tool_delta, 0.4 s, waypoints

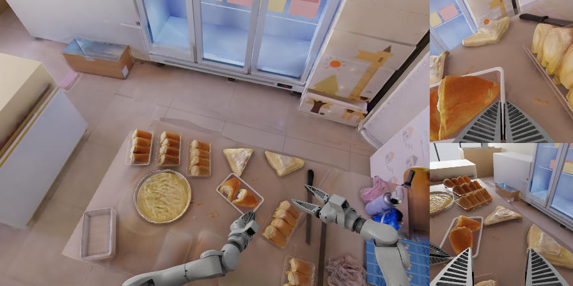R 370 1104 371, -60 50 62, 72 0 70, 80. L 175 1264 332, 41 58 70, 69 32 -66, 3. Camera 1294, 0 87 49, 100 0 0

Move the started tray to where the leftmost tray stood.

R500500500500500500501 L526489480500500500497
